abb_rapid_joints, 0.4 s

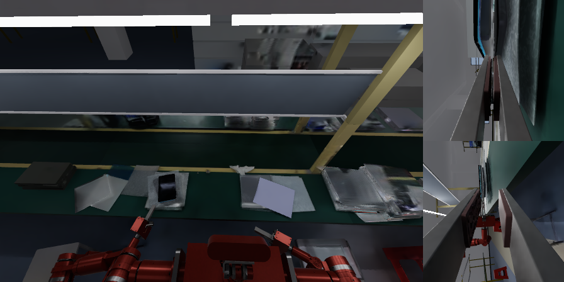R joints 76 -51 -112 -106 125 32 -12, 246 -174 71, 49 86 -14, -7 -12 -99, 16. L joints -66 -19 152 -100 110 77 -65, 361 462 49, 97 -25 -1, -1 0 -100, 1. Camera -53 55 1137, 68 4 -74, 5 -100 -2
T_ROB_R: MoveAbsJ [75.5,-51.2,-111.6,-105.5,125.2,32.5,-12.3], vmax, fine, tool0;
T_ROB_R: g_MoveTo 16.5;
T_ROB_L: MoveAbsJ [-65.7,-19.5,152.2,-100.0,110.3,76.9,-64.8], vmax, fine, tool0;
T_ROB_L: g_MoveTo 1.3;

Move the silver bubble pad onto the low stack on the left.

T_ROB_R: g_MoveTo 17.1;
T_ROB_L: MoveAbsJ [-65.7,-19.5,152.2,-99.9,110.4,76.9,-64.8], vmax, fine, tool0;
T_ROB_L: g_MoveTo 16.3;
